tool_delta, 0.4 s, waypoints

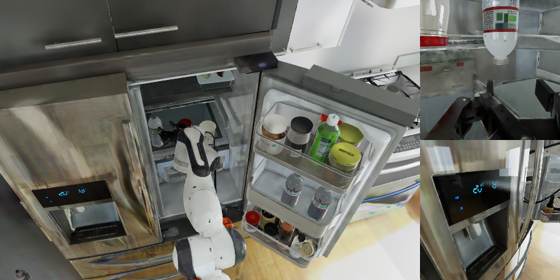R -201 1024 1049, -65 12 75, -76 -2 -65, 56. Camera 1235, 0 73 69, 100 0 0

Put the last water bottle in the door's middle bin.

R502494614499497498499
